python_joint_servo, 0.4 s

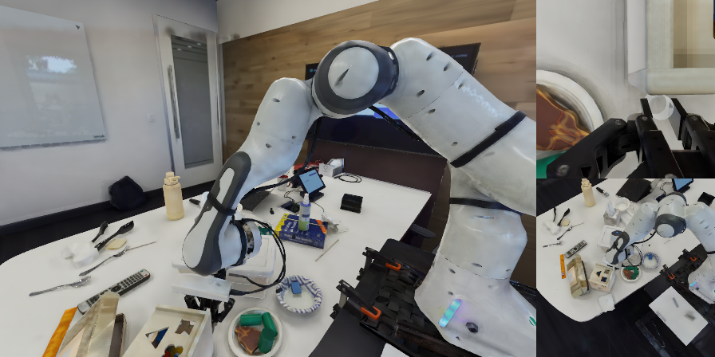R joints 26 52 7 -111 33 161 56, 470 336 48, -13 26 -96, 85 53 3, 23. Camera 85 557 621, 61 -72 -32, -76 -65 3
arm.servo_j([0.452, 0.914, 0.124, -1.930, 0.574, 2.809, 0.972])
arm.gripper.move(0.023)

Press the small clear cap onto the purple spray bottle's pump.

arm.servo_j([0.406, 0.615, 0.059, -2.148, 0.465, 2.671, 0.797])
arm.gripper.move(0.000)
